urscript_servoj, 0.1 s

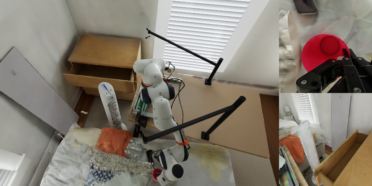R joints 111 62 4 -71 -14 128 25, -282 665 767, 13 -2 -99, -99 -12 -12, 5. Camera -160 864 2065, 15 -55 -82, -96 -27 0
servoj([1.9449, 1.0826, 0.0739, -1.2440, -0.2419, 2.2328, 0.4419])
rq_move(240)

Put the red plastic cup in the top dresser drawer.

servoj([1.9441, 1.0970, 0.0745, -1.2294, -0.2399, 2.2401, 0.4381])
rq_move(255)
